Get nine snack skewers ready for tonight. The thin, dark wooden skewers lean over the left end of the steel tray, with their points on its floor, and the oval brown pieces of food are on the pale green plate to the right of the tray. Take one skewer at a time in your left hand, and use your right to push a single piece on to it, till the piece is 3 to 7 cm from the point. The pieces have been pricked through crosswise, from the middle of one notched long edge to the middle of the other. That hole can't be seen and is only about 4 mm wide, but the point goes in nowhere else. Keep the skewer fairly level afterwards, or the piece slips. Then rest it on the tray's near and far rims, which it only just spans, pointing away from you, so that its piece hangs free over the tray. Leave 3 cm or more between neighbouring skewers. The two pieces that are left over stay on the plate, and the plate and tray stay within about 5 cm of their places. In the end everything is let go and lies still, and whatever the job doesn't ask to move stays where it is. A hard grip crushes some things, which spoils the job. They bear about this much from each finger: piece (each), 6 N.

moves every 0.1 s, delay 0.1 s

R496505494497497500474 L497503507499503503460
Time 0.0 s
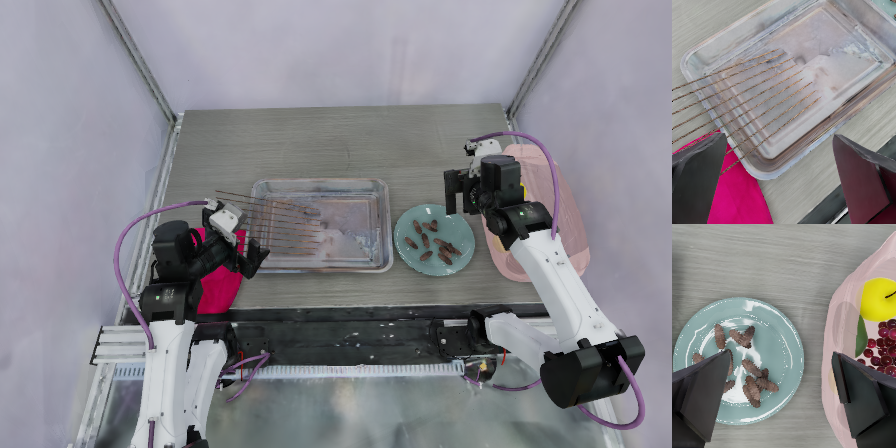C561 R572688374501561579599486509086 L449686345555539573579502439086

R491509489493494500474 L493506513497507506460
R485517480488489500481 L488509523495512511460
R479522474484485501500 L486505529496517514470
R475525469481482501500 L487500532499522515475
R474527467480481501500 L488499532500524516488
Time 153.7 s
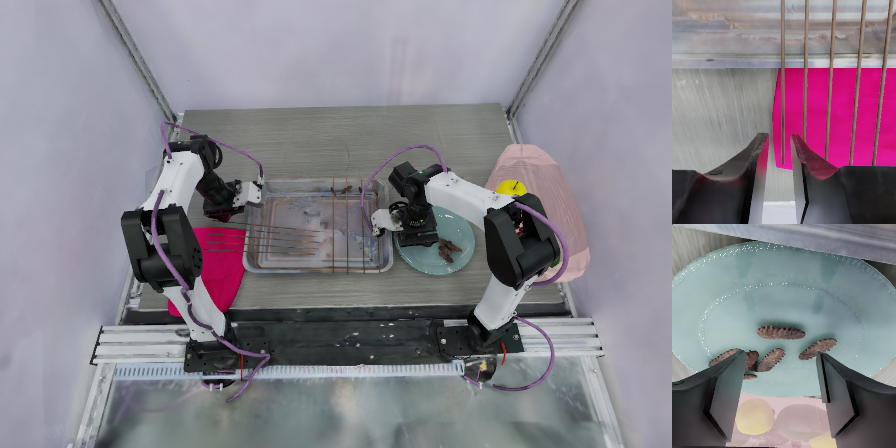C561 R553729366501600498485502599061 L423717374528596499501498400017

R498495500
R498499499
R499500499
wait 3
R501508498500503500495 L499507500
R503513496500504500495 L498514500
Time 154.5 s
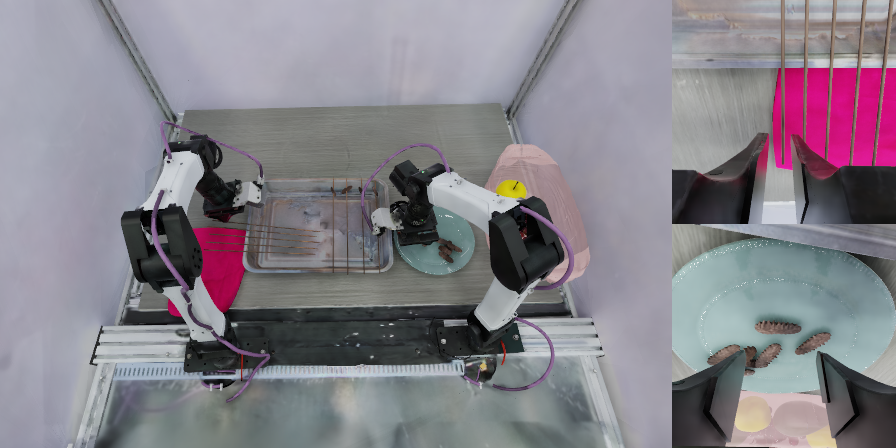C561 R552727366500600500484500599060 L423717374528596498501498400017

R504514495500505500500 L498515501
R502514498500504500500 L498514504
R500512502502504500500 L497513507
R499512503502504500500 L498514506
R500512502501504500500 L498513506
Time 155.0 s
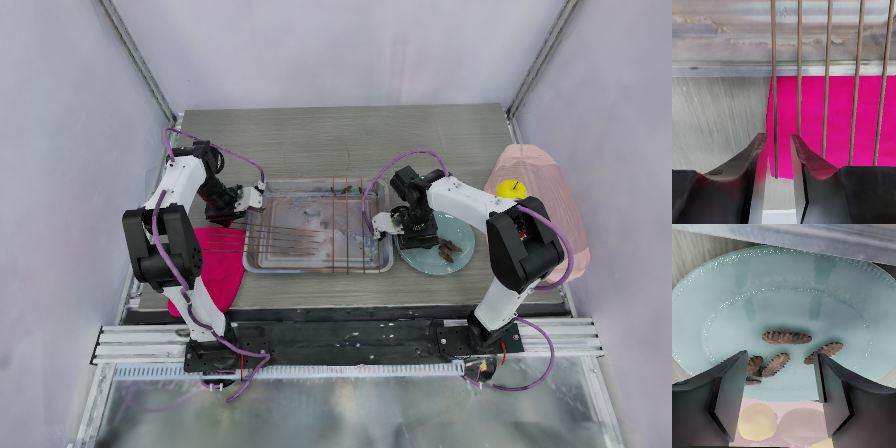C561 R553731364500600500485501599056 L423721373528596497501497400017

R500512502500503500500 L498510506
R500514502 L498507506
R501516501 L498506505
R501517500499502499500 L498506504
R501515500498502499500 L498506503
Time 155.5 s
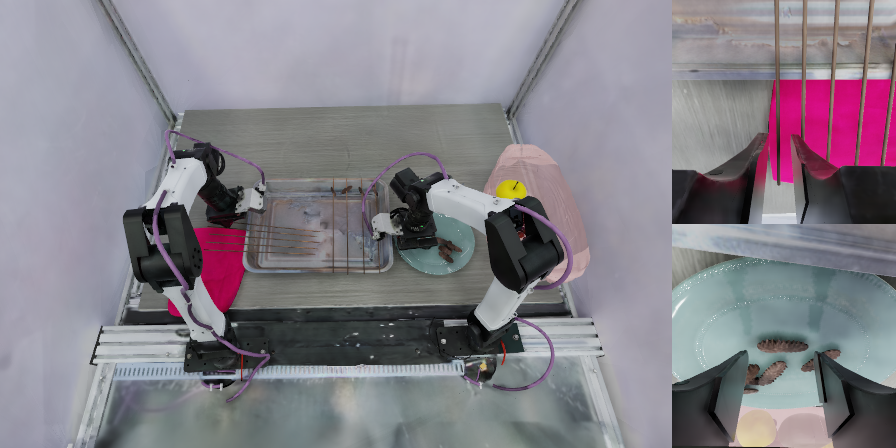C561 R553733365499600501486498599056 L423723373528596499501498400017

R502512500498502498500 L498506503
R501509500498502499500 L498505503
R502508500498502499500 L498505502
R502508500499502499500 L499505501
R501508500499502499500 L500503501
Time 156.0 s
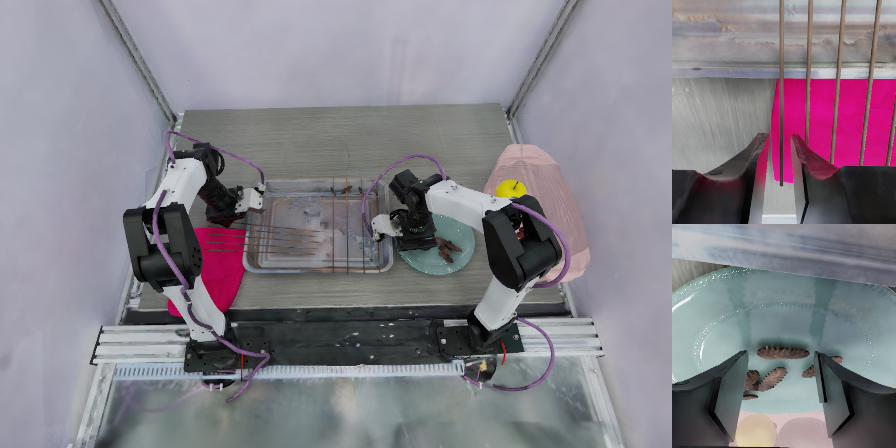C561 R553734365499600501486499599056 L423724374528596499501499400017

R501507500
R502505499
R502503499
R502501499
R501502498
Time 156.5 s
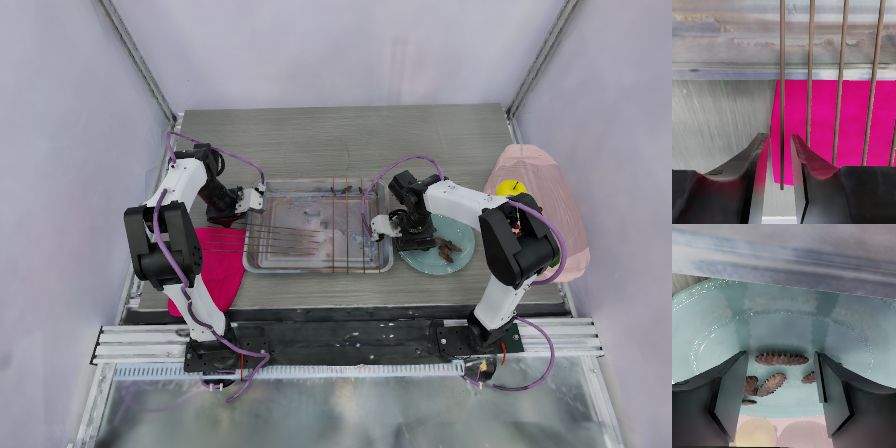C561 R552736365500600501487499599056 L423724374528596499501498400017

R501502498
R501502498
R502501499499501499485 L500499500500500500482
R502501499499500499485 L500499500500500500482
R501501499499500499488 L500499500500500500490
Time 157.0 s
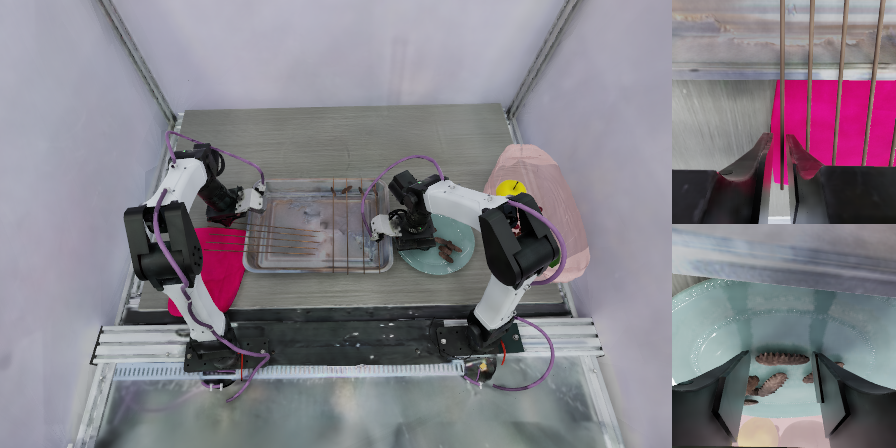C561 R553736365500600501488499599048 L423724374528596499501498400005

hold
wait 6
R500495500 L499492500
R500488500 L499485500
R497477502502497501500 L498473497500497498499
R493466504505495503500 L497464493500495496499
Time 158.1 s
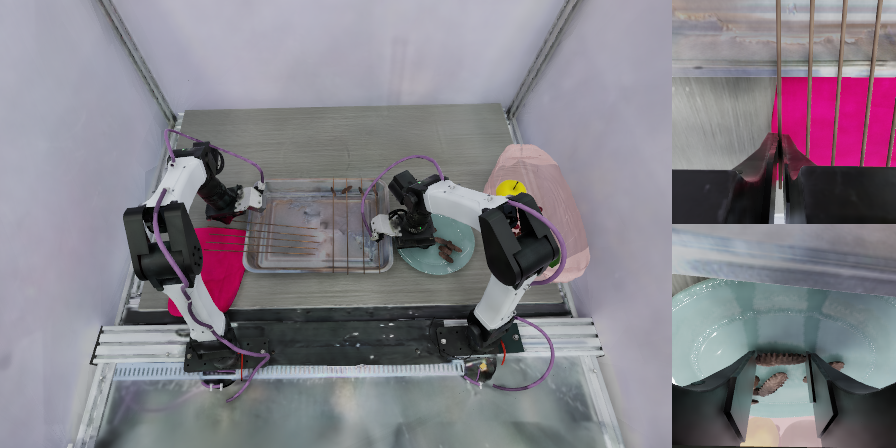C561 R553736365500600500488500599042 L423722374528596499501498400002

R485455510512491506500 L500459484500490493499
R477445515518487509500 L504454477500485490499
R472440518522484511500 L517458467498481487499
R471440520524483512500 L526464463497478486499
R478454518518487509500 L525477471496483488499
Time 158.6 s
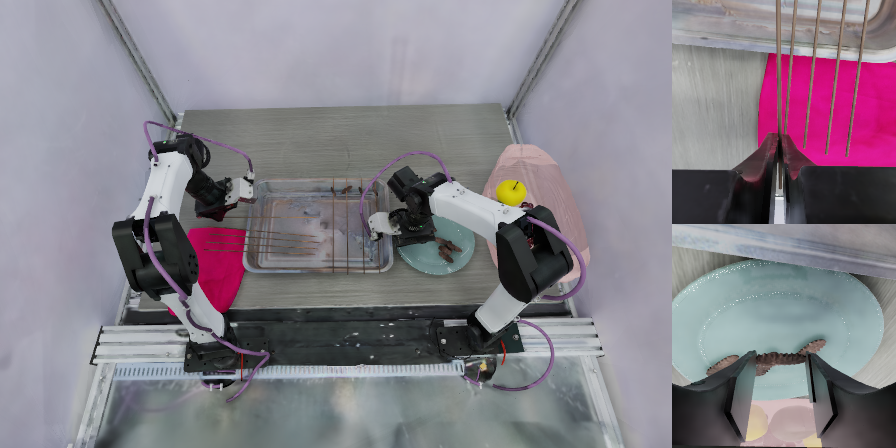C561 R548725365494599510479489597042 L422710370534594502513498401002

R479459518518487508500 L529489467493482489499
R477462519519487508500 L534495466491482489499
R477462519519488509500 L533497466492483490499
R475462520521487510500 L537491468494482489499
R477465519522487510500 L539489470495481489499
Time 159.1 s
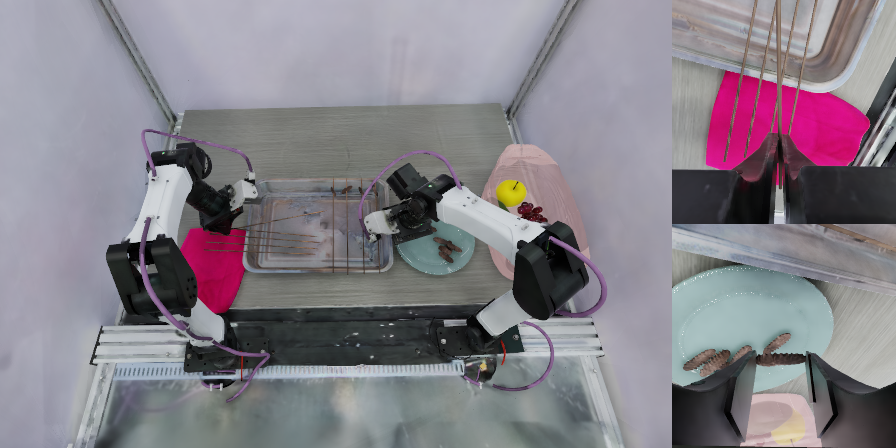C561 R543717368485596522468475591042 L430706358541591502531488406002

R478471517520487509500 L537491473494481489499
R478473515520487509500 L540491474494481489499
R476472517521487510500 L541491474493480489499
R476472517521487510500 L541492475494481489499
R473472516521487511500 L543490475494481489499
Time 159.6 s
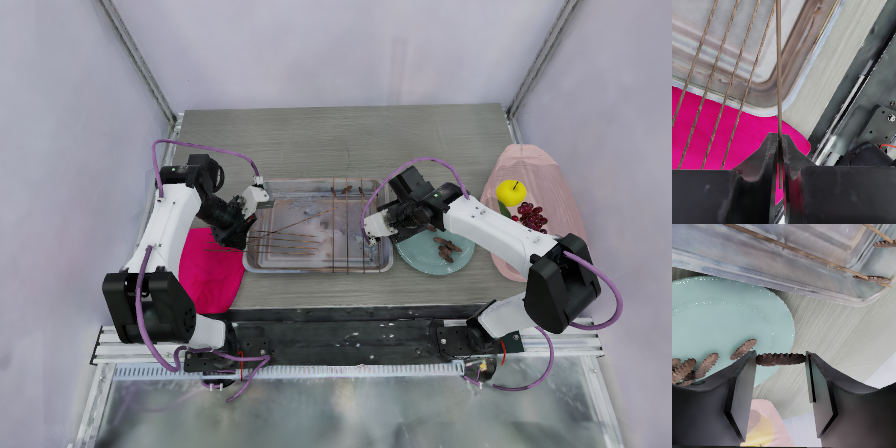C561 R537713371475591534460458582042 L442703346547588502546477414002

R472472516521487511500 L542489477494480489499
R471473515520487512500 L541489480494481489499
R475473513517489510500 L532492486495484490499
R473474514518490511500 L528493490496486491499
R472475513518490511500 L525494492496488492499
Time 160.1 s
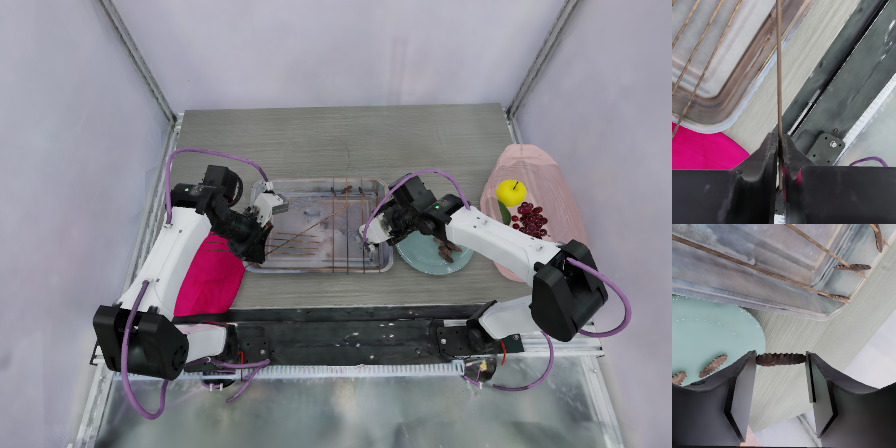C561 R532712374465584542454445570042 L454699337553585505558469425002

R472477511518490511500 L525495493497489492499
R473476511517490510500 L523494493498491493499
R476472512516492510500 L519496496499492493499
R477472511515492510500 L514497499500494494499
R479475510514493509500 L510499501501496495499
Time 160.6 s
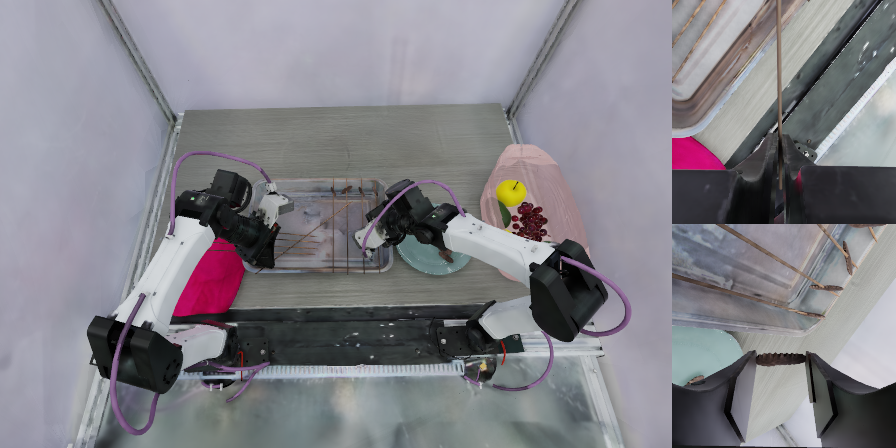C561 R526713375457577547452437560042 L460698334555583507564464433002

R479477508513493509500 L508499502501497495499
R479477508513493508500 L508499502502499496499
R479477508512493508500 L508499502502499496499
R483478507511494507500 L508499502502500496499
R486480506509496506500 L507499502502500496499
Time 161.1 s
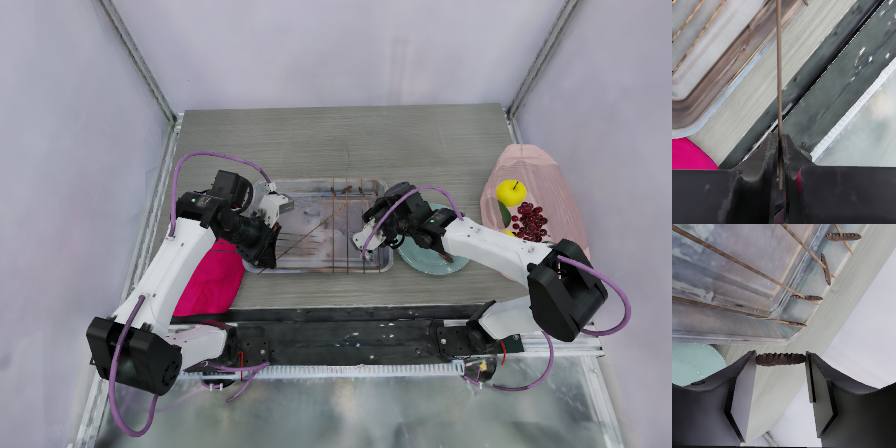C561 R522711377452572550452431553042 L461698334555583508566462435002

R489482505508497506500 L505499502502500497499
R489482505507497505500 L503499501
R490482504507497505500
R491482504506497505500
R492483504506497504500
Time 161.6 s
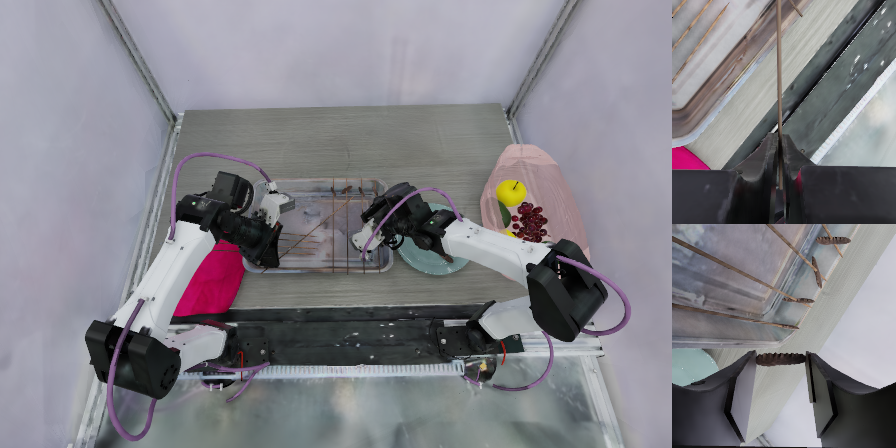C561 R521711377450570551452428551042 L462698335558581510565462434002

R494486503505498503500
R496488502504499503500
R498491501502500502500
R500494500
hold
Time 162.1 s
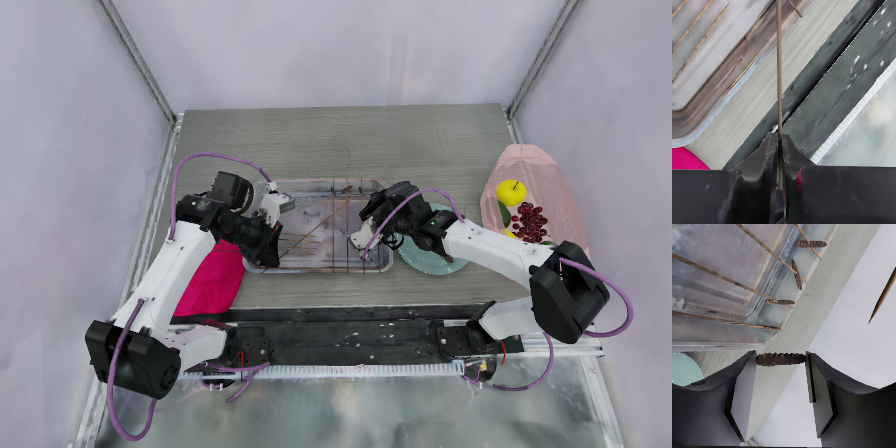C561 R519707378446565553453424546042 L462697335558581510565462434002

hold
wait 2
R491492503
R481482505499501500500
R472473508499502501500
R469472511498504501500
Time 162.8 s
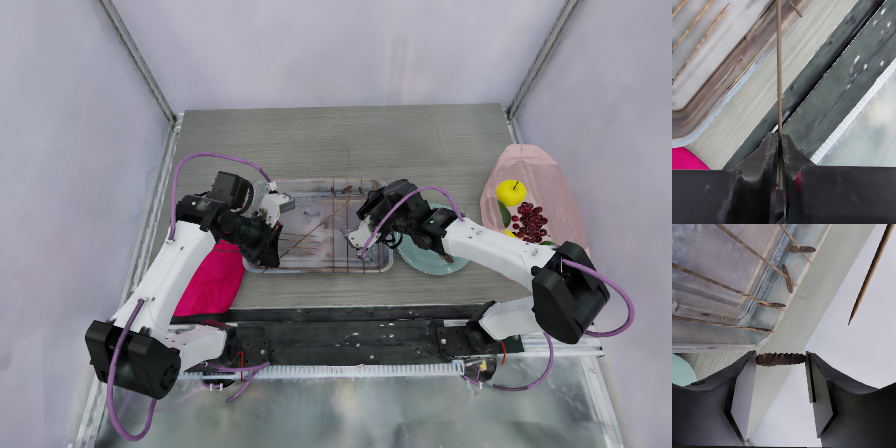C561 R515703378444564553454423544042 L462697335558581510565462434002

R481486509497505499500
R492499506496505497500
R502507504496505496500
R504509503496505496500
R502507504497504497500
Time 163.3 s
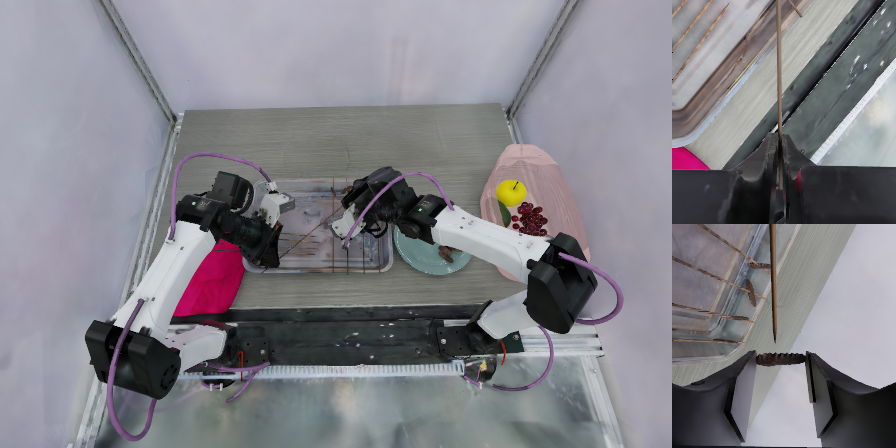C561 R507695380443563553455423545042 L462697335558581510565462434002

R501505504498504498500
R500504504498503498500
R500504504499503498500
R500504504
R501503502
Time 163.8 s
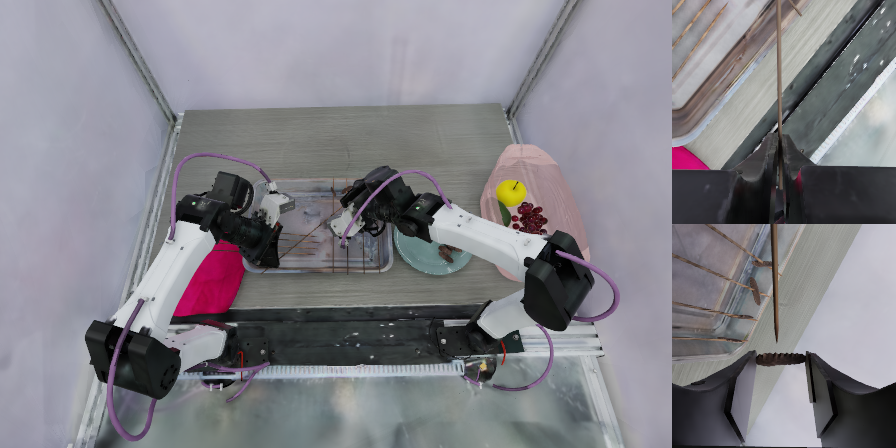C561 R508696380446565553455424547042 L462698334558581509565461434002

hold
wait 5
R499500499
R498500498500499501500
R497500497
R497501497500498500500
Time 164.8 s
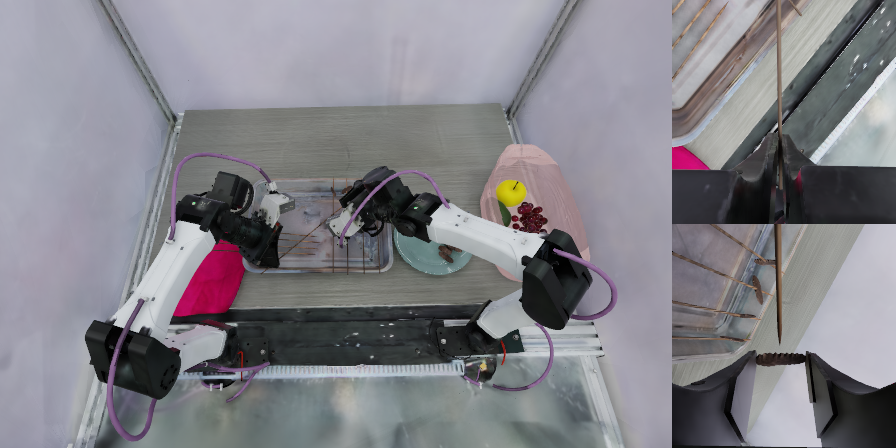C561 R508697380447566554455425548042 L462698334558581509565461434002

R497500497
R497500497
R497500497
R497500496500498500500
R496500496
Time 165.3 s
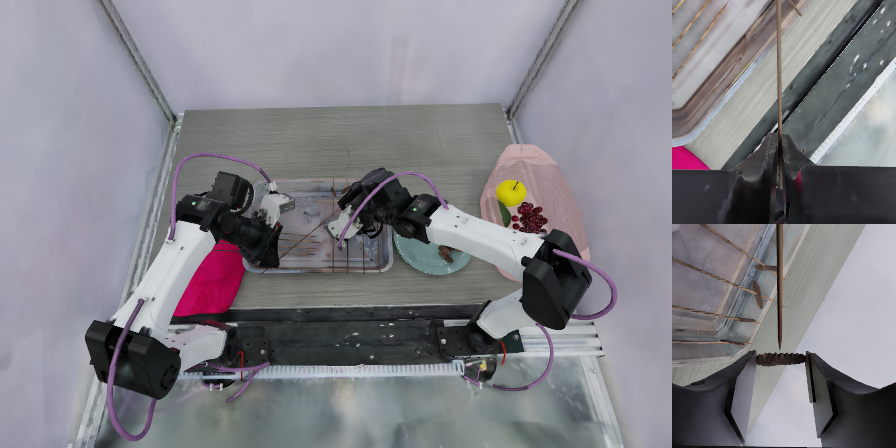C561 R506697379446566553454425547042 L462698334558581509565461434002

R496500495
R495500494500498500500
R494500493500497500500
R497500495
R497500495
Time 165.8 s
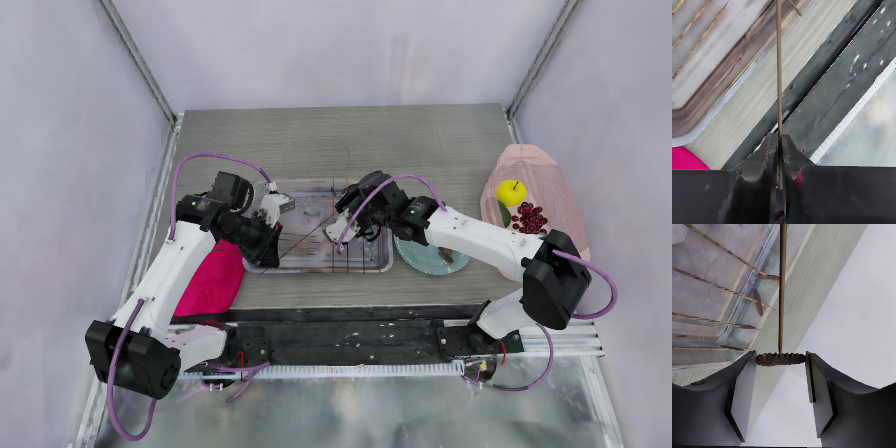C561 R504697377445566551453425546042 L462698334558581509565461434002

R496500495500500500500
R494500493500501500500
R494500493
R494500494500503500500
R494500495500503500500
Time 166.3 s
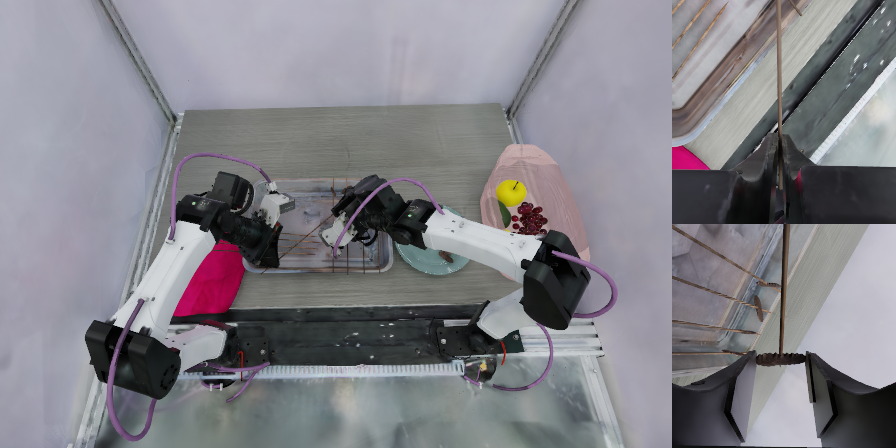C561 R502697375445566551452425545042 L462698334558581509565461434002

R495500496
R495500496
R496500496
R495500496500502500500
R494500495
